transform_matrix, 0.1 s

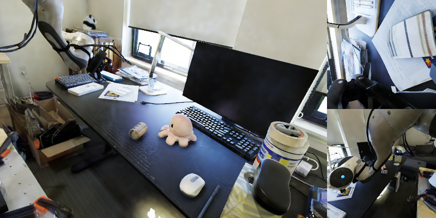R 699 462 131, 81 -6 -59, -58 5 -81, 88. Camera 43 -461 459, 73 53 -42, 64 -76 15
matrix: -0.075 -0.584 0.808 0.699 -0.997 0.046 -0.059 0.462 -0.002 -0.811 -0.586 0.131; gripper: 0.088

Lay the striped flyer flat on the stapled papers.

done
